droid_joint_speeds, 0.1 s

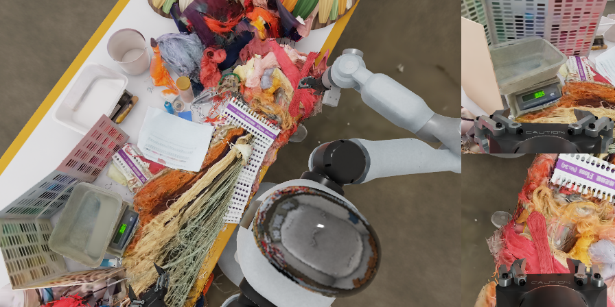R joints -137 52 95 125 -33 26 -61, 154 -533 169, 28 -10 -95, 92 30 24, 67. L joints 134 -52 -71 -135 -46 16 10, 297 329 203, 78 -22 -58, -26 -96 2, 101. Camera 134 46 1265, 12 -19 -97, -85 -53 0

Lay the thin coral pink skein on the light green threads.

[0.10, -0.19, -0.42, 0.09, -0.37, -0.46, -0.04, 0.42, 0.00, 0.00, 0.00, 0.00, 0.00, 0.00, 0.00, 0.00]
